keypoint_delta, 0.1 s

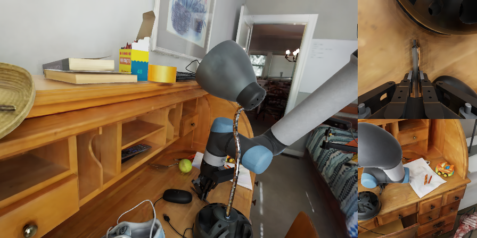R 133 445 620, -9 99 14, -86 0 -52, 10. Camera 645, 2 26 97, 100 -10 0

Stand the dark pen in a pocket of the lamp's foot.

R498464526499503461515501473
